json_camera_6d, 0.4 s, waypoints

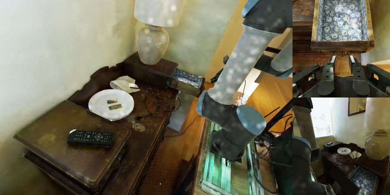R 468 -120 991, -55 48 68, 41 -55 72, 26. Camera 609, 12 -76 -64
{"arm": {"position": [0.468, -0.120, 0.991], "rotation": [-0.725, -0.680, -0.109, 0.412, -0.554, 0.723], "gripper": 0.026}}

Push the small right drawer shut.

{"arm": {"position": [0.465, -0.114, 0.995], "rotation": [-0.721, -0.685, -0.107, 0.415, -0.549, 0.726], "gripper": 0.026}}
